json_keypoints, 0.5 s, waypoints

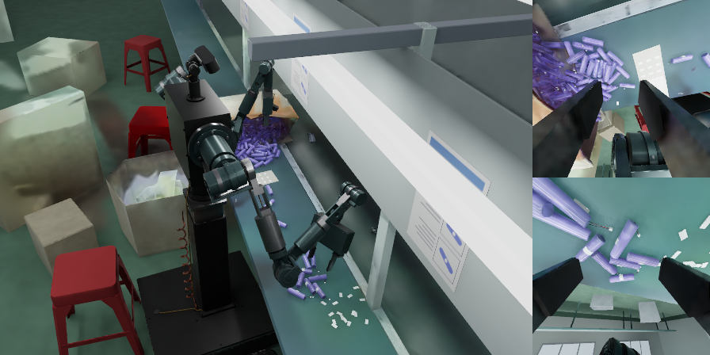R 289 -472 87, -36 -14 -92, 35 -94 1, 80. L 393 300 249, -5 2 -100, -34 -94 0, 36. Camera -340 -1516 1269, 31 77 -56, 93 -37 0
{"right": {"points": [332.9, -454.6, 197.1, 271.9, -424.8, 86.2, 306.8, -518.5, 86.9]}, "left": {"points": [398.0, 298.1, 368.7, 382.9, 274.1, 248.8, 402.2, 326.8, 249.0]}}

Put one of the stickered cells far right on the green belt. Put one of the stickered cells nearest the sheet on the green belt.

{"right": {"points": [251.6, -464.0, 150.6, 162.0, -466.5, 56.4, 219.7, -548.2, 56.8]}, "left": {"points": [368.5, 183.2, 288.1, 337.8, 178.9, 168.9, 383.5, 210.6, 168.9]}}
